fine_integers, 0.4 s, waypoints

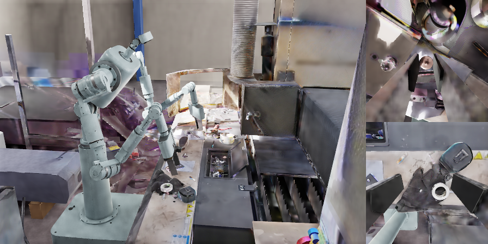R 393 -410 113, 27 2 -96, 0 -100 -2, 88. L 467 308 43, 18 11 -98, 53 -85 0, 25. Camera 573 -1774 844, -10 93 -34, 99 11 0
39255,-40973,11305,-30887,-13,-4321,8800,46650,30764,4309,-29507,-8534,-3147,2467

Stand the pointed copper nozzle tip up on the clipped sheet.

39257,-40972,11311,-30885,-14,-4331,8767,46451,30743,2509,-29474,-8554,-3150,1150
